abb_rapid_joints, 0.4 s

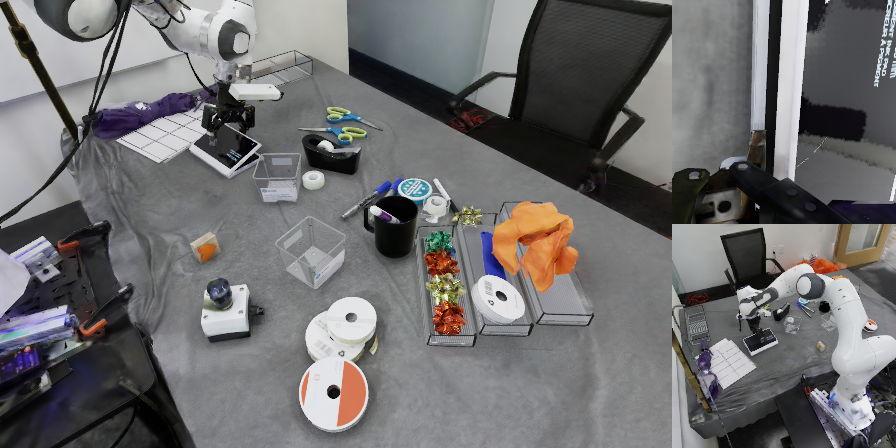R joints -2 60 33 -83 -27 112 -66, 554 257 30, -36 -8 -93, -91 -20 37, 89. Camera 267 -716 612, 39 62 -68, 82 -58 -5
MoveAbsJ [-2.1,59.5,32.9,-82.8,-27.0,111.7,-66.3], vmax, fine, tool0;
g_MoveTo 88.6;

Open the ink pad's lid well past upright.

MoveAbsJ [-3.4,56.0,33.4,-88.3,-27.1,114.9,-64.3], vmax, fine, tool0;
g_MoveTo 88.1;
